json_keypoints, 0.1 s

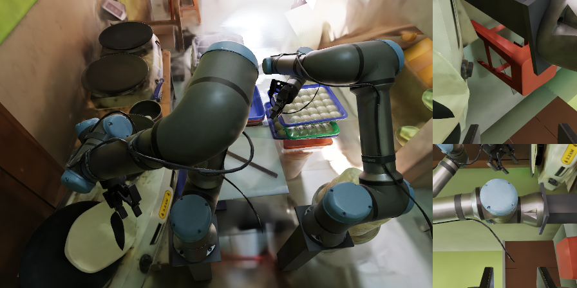R 442 -132 269, -77 64 0, 0 -1 -100, 41. L 60 425 249, -66 -32 -68, -21 -78 58, 70. Camera -260 182 1013, 60 -6 -80, -10 -99 0
{"right": {"points": [534.6, -208.7, 269.0, 442.5, -131.7, 299.0, 442.4, -132.0, 238.4]}, "left": {"points": [139.5, 463.5, 330.5, 50.5, 389.7, 275.2, 69.8, 460.2, 223.0]}}

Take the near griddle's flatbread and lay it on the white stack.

{"right": {"points": [534.7, -208.8, 268.9, 442.6, -131.7, 298.6, 442.4, -132.1, 238.7]}, "left": {"points": [174.5, 460.7, 302.5, 61.4, 414.0, 264.4, 96.1, 467.7, 201.4]}}
